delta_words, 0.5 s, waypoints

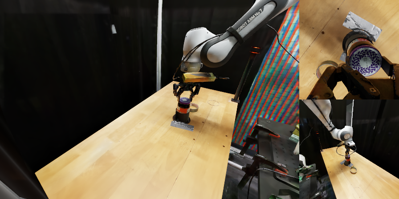R 193 338 583, 0 100 0, -100 0 -9, 66. Camera 470, 0 49 87, 100 0 0

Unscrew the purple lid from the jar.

R tipaway 0 open 22
